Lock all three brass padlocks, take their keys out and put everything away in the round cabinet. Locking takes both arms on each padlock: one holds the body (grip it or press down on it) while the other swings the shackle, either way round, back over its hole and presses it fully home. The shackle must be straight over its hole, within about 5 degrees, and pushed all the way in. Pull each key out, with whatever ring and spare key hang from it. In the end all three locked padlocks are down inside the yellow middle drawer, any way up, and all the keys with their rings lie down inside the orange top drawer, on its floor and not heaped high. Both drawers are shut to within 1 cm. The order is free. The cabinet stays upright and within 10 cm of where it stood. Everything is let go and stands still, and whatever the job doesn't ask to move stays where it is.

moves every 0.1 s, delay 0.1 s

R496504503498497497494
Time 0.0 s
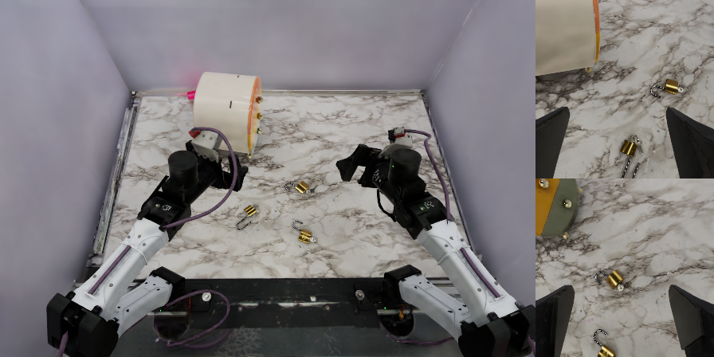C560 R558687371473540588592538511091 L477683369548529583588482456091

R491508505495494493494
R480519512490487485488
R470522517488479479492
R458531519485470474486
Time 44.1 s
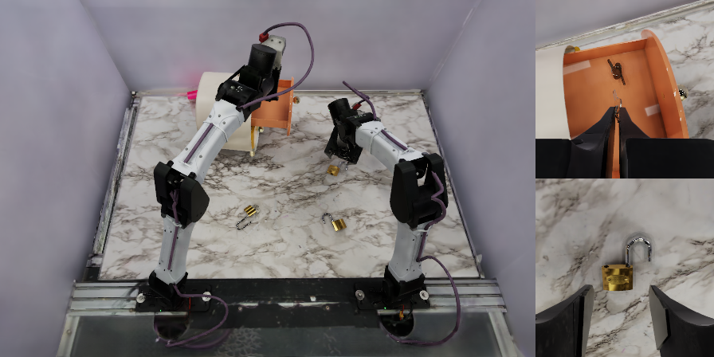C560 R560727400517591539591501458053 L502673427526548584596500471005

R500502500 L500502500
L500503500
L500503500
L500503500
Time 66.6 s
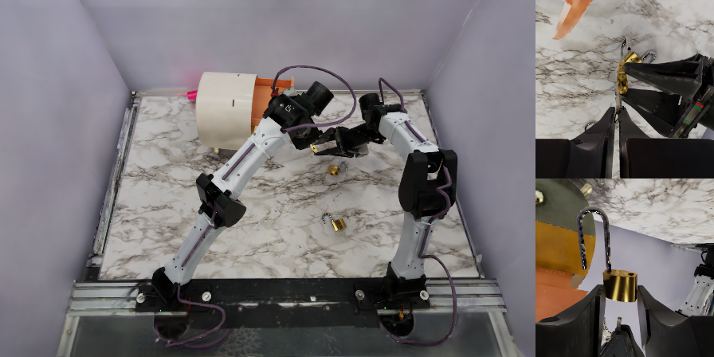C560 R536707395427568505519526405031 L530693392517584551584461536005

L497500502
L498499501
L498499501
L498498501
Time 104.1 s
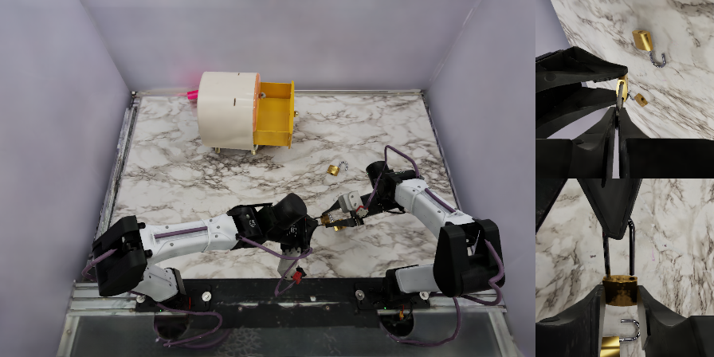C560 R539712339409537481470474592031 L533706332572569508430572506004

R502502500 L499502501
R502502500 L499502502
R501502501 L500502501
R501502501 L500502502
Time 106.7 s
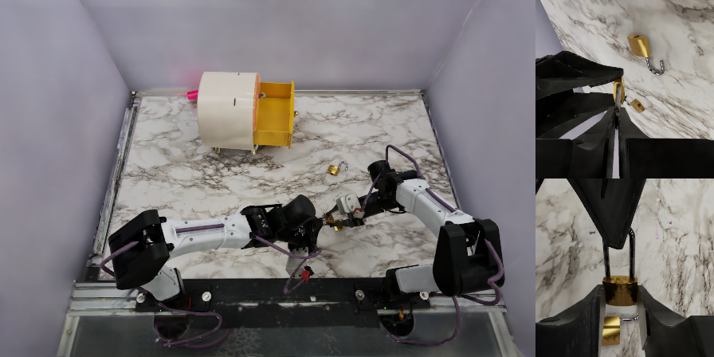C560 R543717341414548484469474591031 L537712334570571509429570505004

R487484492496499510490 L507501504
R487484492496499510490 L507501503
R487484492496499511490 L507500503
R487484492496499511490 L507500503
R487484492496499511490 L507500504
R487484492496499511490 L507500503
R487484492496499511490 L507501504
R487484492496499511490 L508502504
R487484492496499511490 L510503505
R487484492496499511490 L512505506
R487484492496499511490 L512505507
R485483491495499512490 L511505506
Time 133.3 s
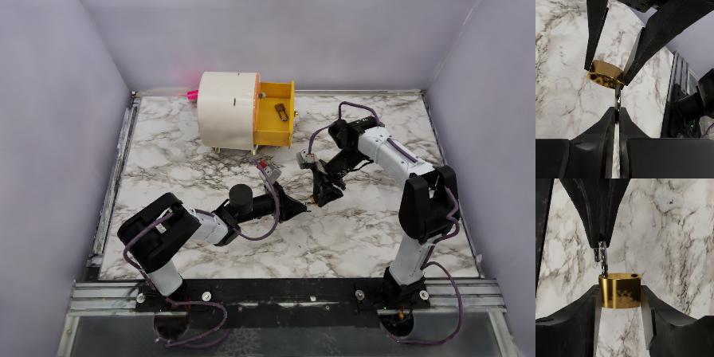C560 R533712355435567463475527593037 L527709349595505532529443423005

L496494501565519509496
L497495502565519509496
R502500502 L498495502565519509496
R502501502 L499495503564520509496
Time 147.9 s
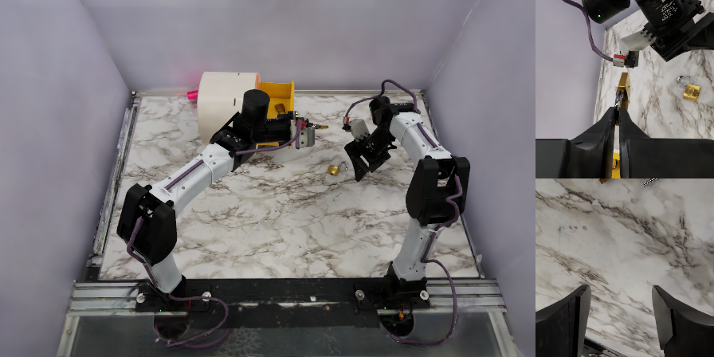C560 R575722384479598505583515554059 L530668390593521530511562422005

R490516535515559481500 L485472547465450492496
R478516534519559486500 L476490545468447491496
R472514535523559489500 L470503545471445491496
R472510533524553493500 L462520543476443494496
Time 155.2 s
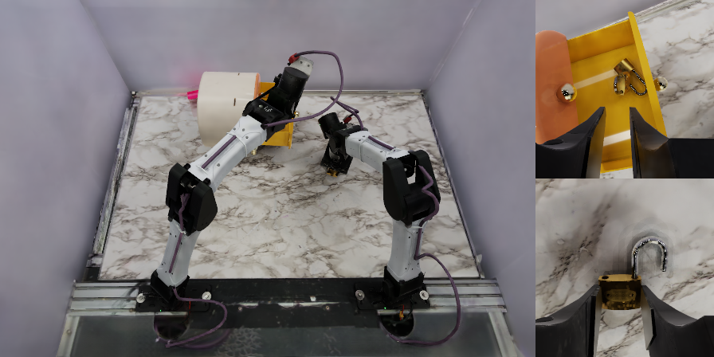C560 R556738395518592535592497460037 L511680421513545588594522474023

R496438462489468517490 L500501491498500502500
R494443453489458521490 L500490483498508506510
R493450447489451524490 L500479475498517510510
R488459444492446525490 L499467461498531516513
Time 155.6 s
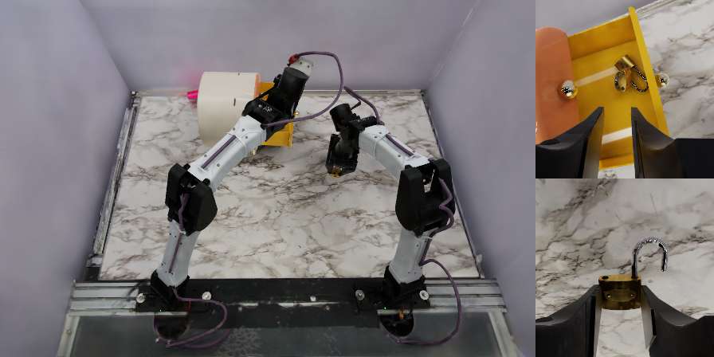C560 R554724387496596527599508486037 L511679420514547587593524472029

R485463443494443527490 L499462450498541522507
R481463448500442529490 L498471444499549526512
R479461453505443532490 L500485442500553529508
R478460458512444534490 L502504442500555530512
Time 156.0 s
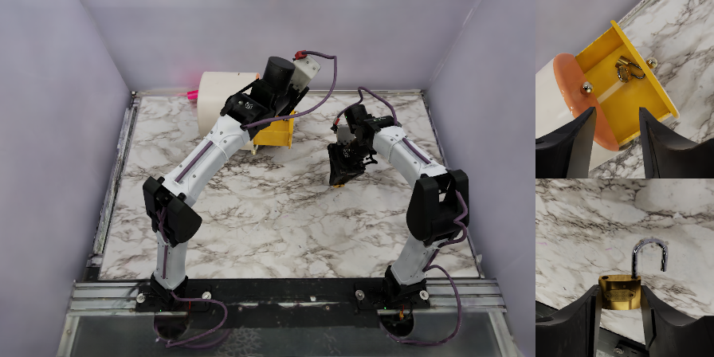C560 R551717373465593509590530532037 L510662407538547580573538443043

R477458462515446536490 L503518444501556530507
R474457467520448538490 L505529444502558528511
R472456471523451540490 L507533443503560525507
R470454476528454542490 L509535441504561520511
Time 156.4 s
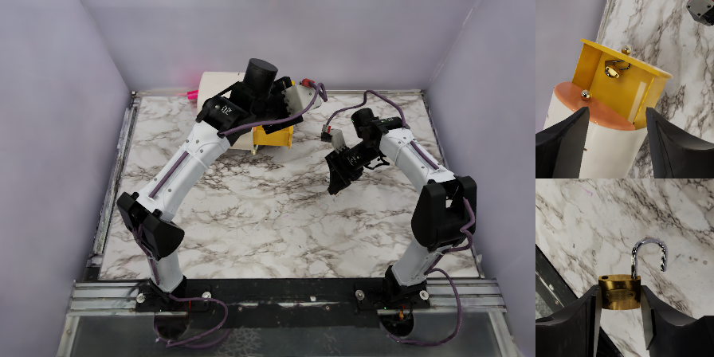C560 R546711364440580494552545573037 L510660392561555557525555420056

R470452478530457544490 L511535439505562515507
R471450482532463543490 L513539436505563509512
R471449485532468543490 L514541433504563503508
R476453489527477537490 L516541439503556498506
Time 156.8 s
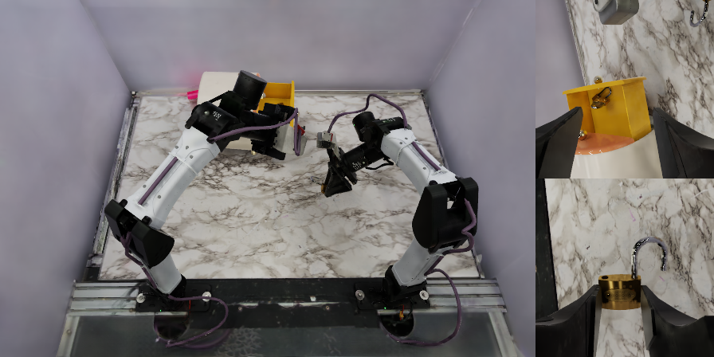C560 R539704361422560482503533594037 L512666377575562523472562427069

R480456491521483532490 L518539444501549494500
R487463492514491524490 L520533458499536493500
R491468493508495518490 L520529469497525493500
R494472494504498513490 L518522478496515496500
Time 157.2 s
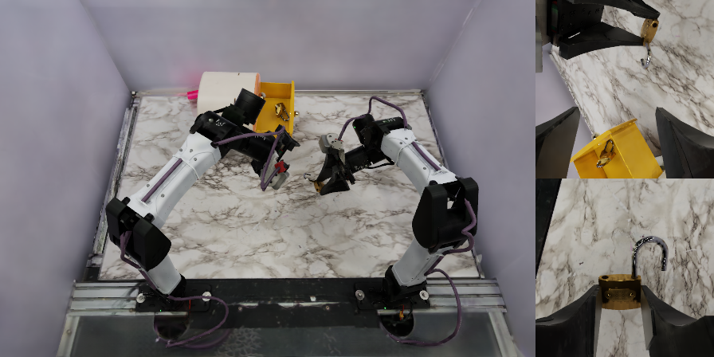C560 R534700360414546477481513597037 L516675365581559493447567448072

R496473493501500511490 L515520485495509498500
R496474493500500510490 L512515488494507499500
R496474494500501510490 L509515489493505500500
R497476495500501509490 L506516489492504501500
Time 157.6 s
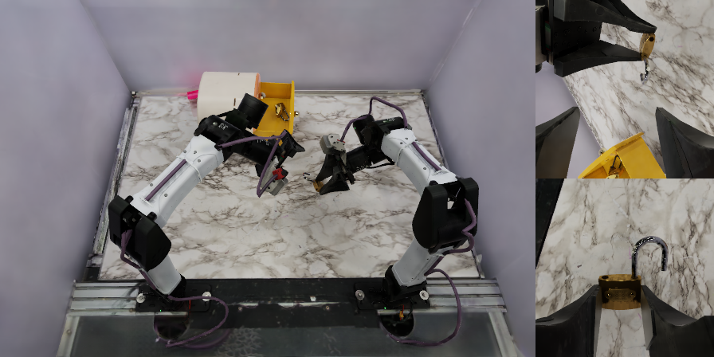C560 R534698359413544476479511597037 L518676363582556489446570454072

R497480497501501508490 L506517489492504501500
R497486499500500506490 L506517489492504501500
R497493501500500503490 L505518489492504501500
R498497502 L505517490492503502500
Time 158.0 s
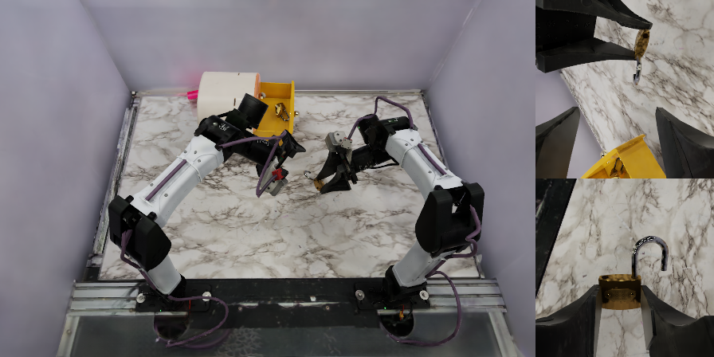C560 R533693358410538477479509597037 L519677363582555487446570454072

R499502502 L504514493494502502500
R500503502 L502510496495501502500
R500503502 L499506498497500502500
R500503502 L498502499
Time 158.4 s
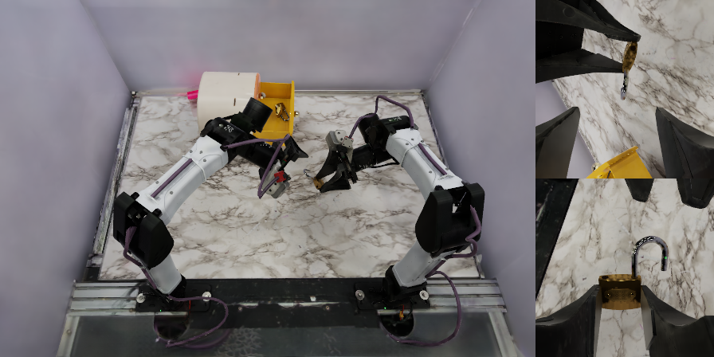C560 R533692358410537477479508597037 L520680361582555483444568453072

R500503502 L498501499
R500503502
R500503502
R500503502
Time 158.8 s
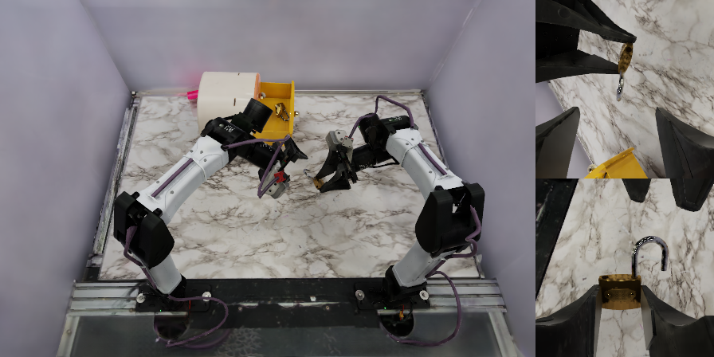C560 R533692358410537477479508597037 L520681360581556482443567452072

R500503501
R500503501 L499499502
R500503501 L499499502
R501502500 L500499501
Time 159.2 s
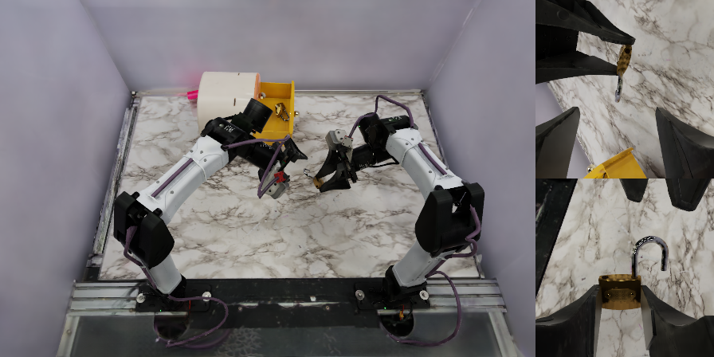C560 R533692358410537477479508597037 L520681360581556482443566451072

R501502500 L500499502
L500499502
L500499502
L500499502
L500499502
L500499502
L502501502
L504502502502501501500
L508507503503503502500
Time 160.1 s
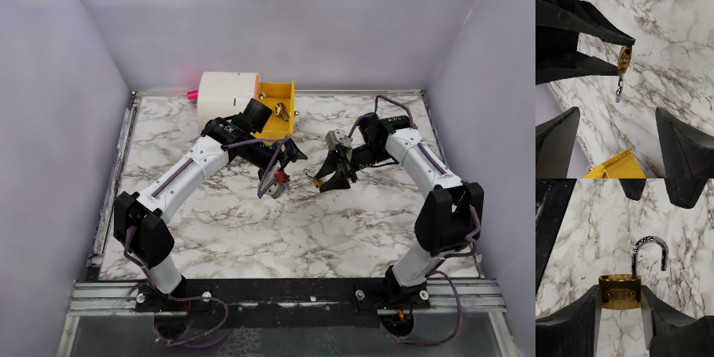C560 R533692358410537477479508597037 L520681360581556482443566451072

L513511503504505504500
L516514502505506504500
L516514500505506504500
L513513500504504503500
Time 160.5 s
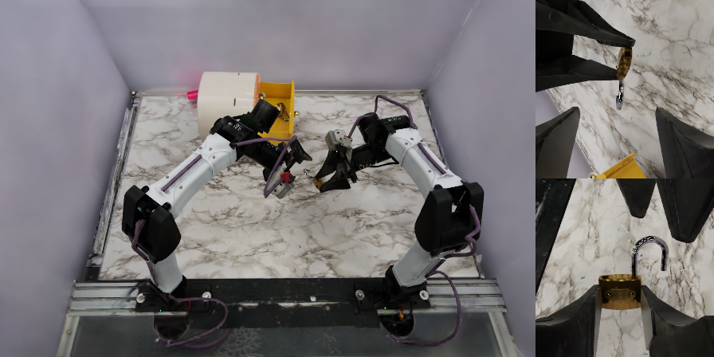C560 R533693358410537477479508597037 L523685361579558479440565454072

L512509501504502501500
L509505502504501500500
L509503503504501499500
L506503502503501499500
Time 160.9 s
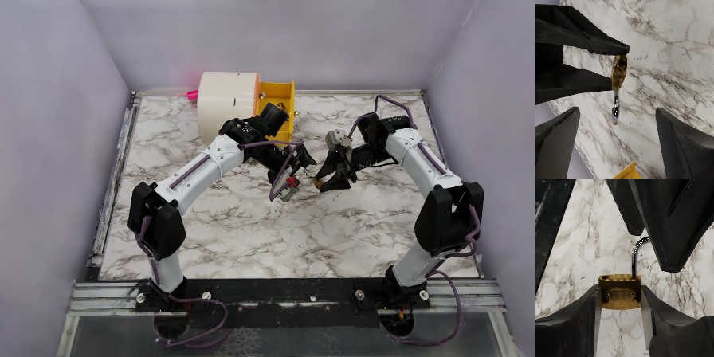C560 R533693358410537477479508597037 L526688361577560478437565457072

L505503501
L504503501502500500460
L503503500501500500460
L503503500501500500460
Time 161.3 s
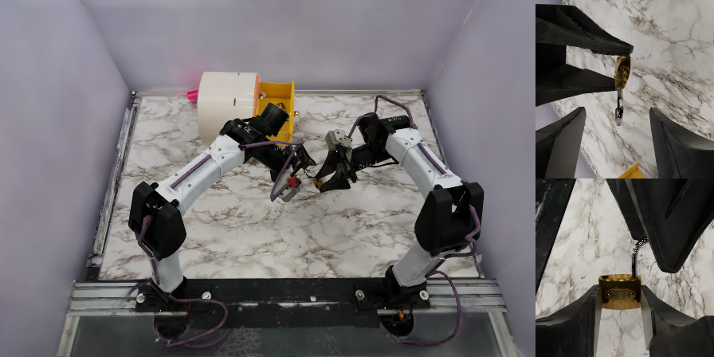C560 R533693358410537477479508597037 L527687361577560479438565457047

L502504500501500500467
L502504500501500500472
L501504499500500501489
hold
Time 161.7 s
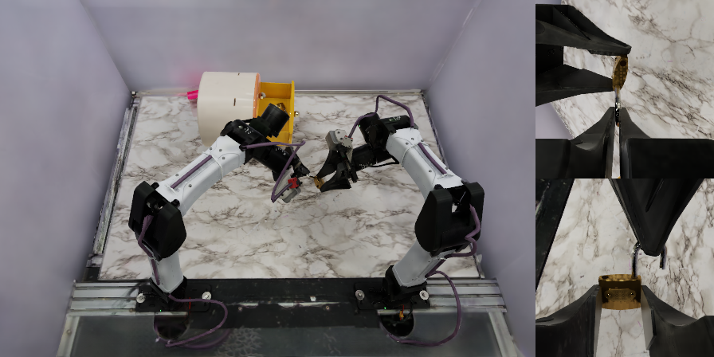C560 R533693359410538478479508598037 L527688362577560479437565458005

hold
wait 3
L501500500496496499496
L500500500492492499496
L499499500483482498496
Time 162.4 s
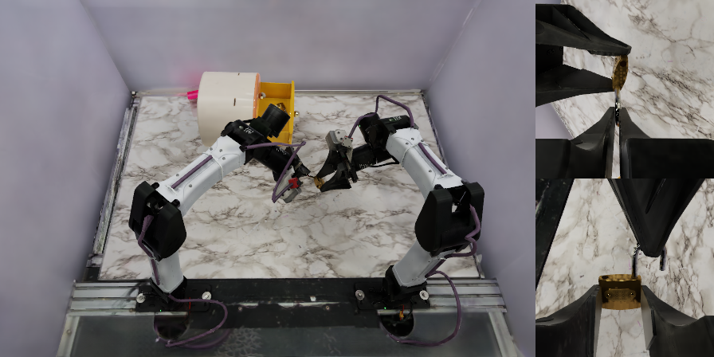C560 R533693359410538478479508598037 L528689362577560480438565456005

L497497500474474497496
R499499499 L494495499465465496496
R498498499 L493494498459459496496
R498498499 L493493498455455496496
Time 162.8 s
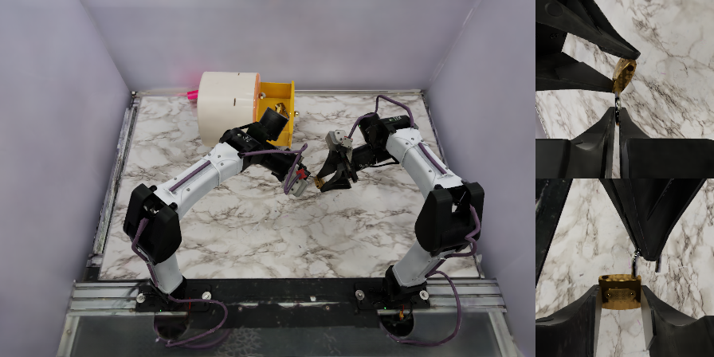C560 R533693359411539478479508598037 L528690361583554485452555431005

R499498500 L493493499453453496496
L494493499451452496496
L494493499451452495496
L494493499451451495496
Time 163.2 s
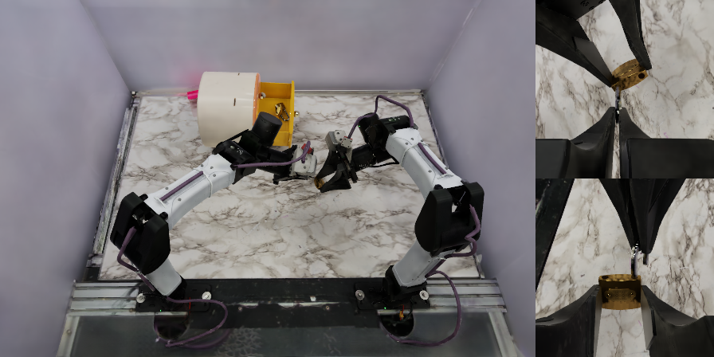C560 R533693358410538477479508597037 L527689361588547500490520403005

L494493499451451495496
L495493500452451495496
L496494500452451494496
L496494500453451494496
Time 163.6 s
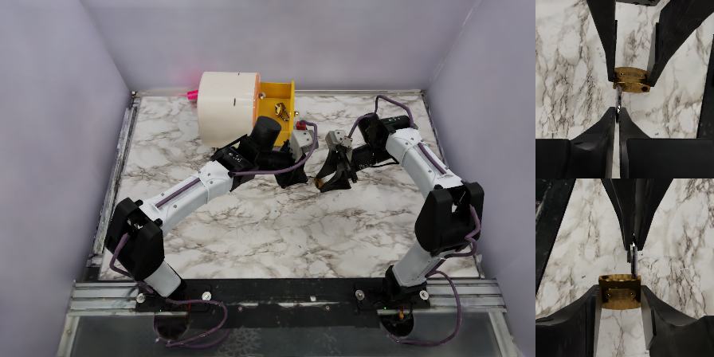C560 R533693358410538477479509597037 L527689360585549518533476409005

L495494500453450494496
L495493501454450494496
L495492500453451495496
L495492500456453496496
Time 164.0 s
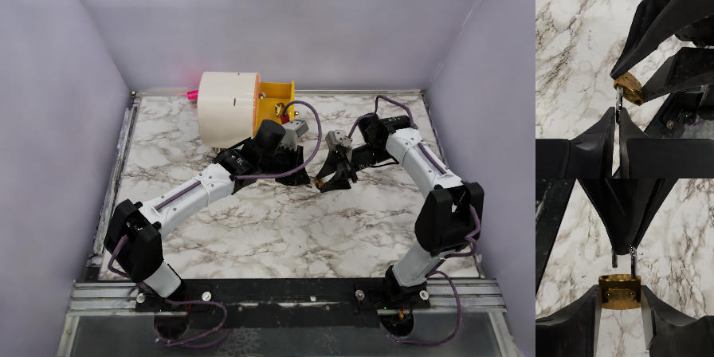C560 R533693358410538477479509597037 L528689360577556532564441450005

L495493501458456496496
L496495502467464497496
L496496502474472498496
L496496502484482499496
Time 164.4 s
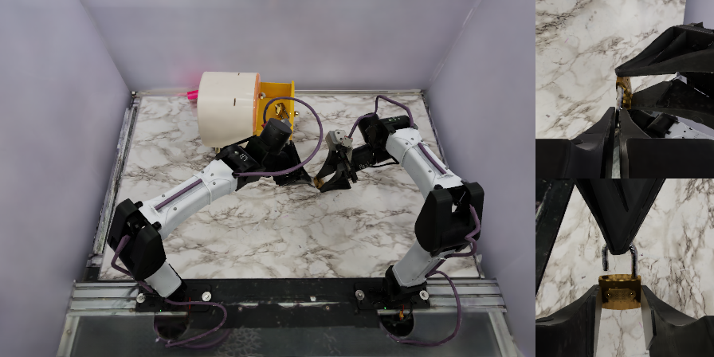C560 R533693358410538477479509597037 L527688359565566537571430502005

L496496501491489500496
L496496501496493501496
L496496501498496501496
L496496501499497502496
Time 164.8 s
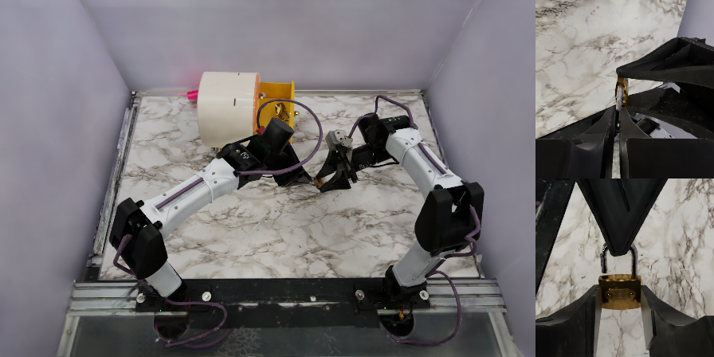C560 R533693358410538477479509597037 L528688359562569537569429517005

L496496501
L496496501
L497498501
R501502500 L498499501
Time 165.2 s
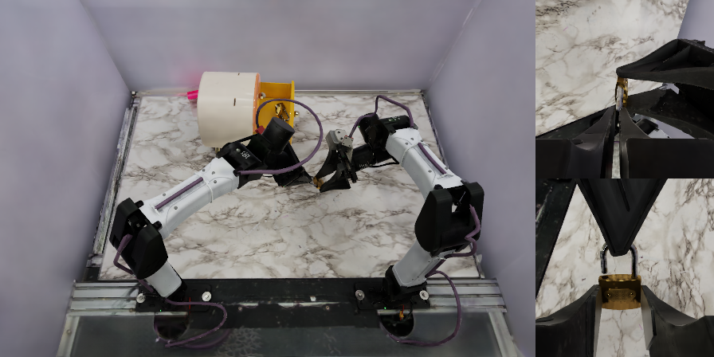C560 R533692358410536477479509597037 L527687359561570537569430518005

R501503500 L498499502
R501503500 L498500502
R502503501 L499500502
R502503501
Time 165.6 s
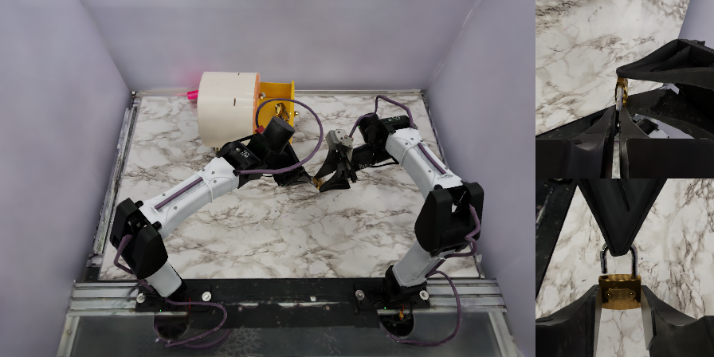C560 R532692358409536477479508597037 L527687359561570537569430519005

R502503501
R501503500
R502503500
R502503500
R502503500
R501503500
R501503500
R502502500
R502502500
R501502500
